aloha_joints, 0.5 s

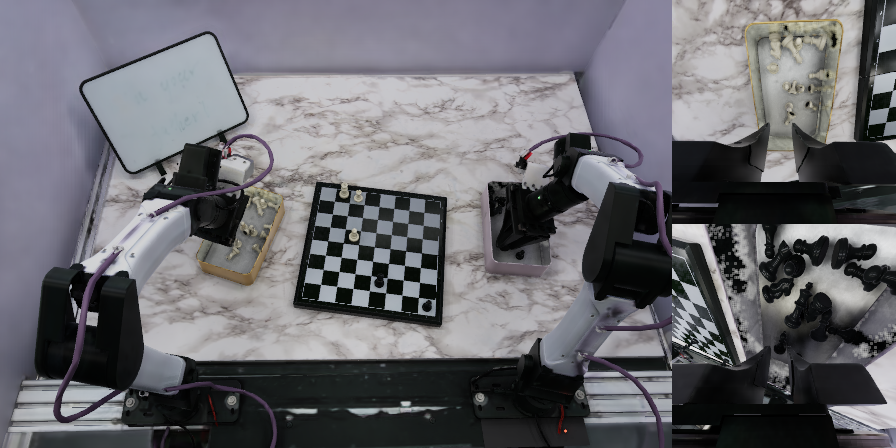R joints -13 105 66 -48 -23 -12, 299 -315 29, 12 36 -92, 2 -93 -37, 29. L joints -11 83 52 -31 4 11, 301 247 73, 43 -14 -89, -35 -94 -2, 37. Camera -169 45 953, 48 -1 -88, -2 -100 1
[-0.193, 1.440, 0.900, -0.542, 0.063, 0.184, 0.42, -0.234, 1.832, 1.151, -0.842, -0.404, -0.215, 0.33]

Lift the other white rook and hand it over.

[-0.200, 1.394, 0.951, -0.619, 0.063, 0.234, 0.43, -0.254, 1.738, 1.155, -0.877, -0.404, -0.223, 0.32]
